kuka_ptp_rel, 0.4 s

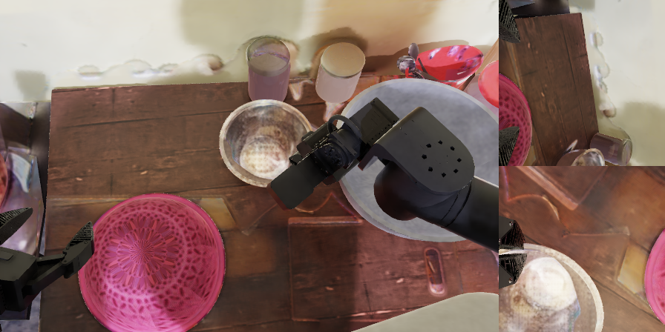R joints -50 -34 66 -106 36 24 78, 475 -48 75, 23 21 -95, 75 58 31, 3. L joints 19 9 30 -154 -12 73 -56, 376 330 176, 78 -25 -57, -28 -96 3, 92. Camera 148 59 819, 42 -2 -91, -5 -100 0

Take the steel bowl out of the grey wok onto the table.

R: PTP_REL {A1 -0.35, A2 1.04, A3 0.47, A4 2.17, A5 -0.25, A6 -1.11, A7 0.12}
R: GRIP(0.0)
